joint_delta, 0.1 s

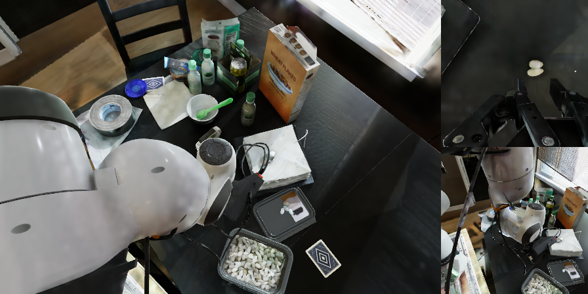R joints -49 28 23 -144 -48 166 -75, 408 -125 39, 0 0 -100, -100 -8 0, 35. Camera 233 -298 901, 33 29 -90, 66 -75 -1

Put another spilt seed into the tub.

R507506490504489503509501
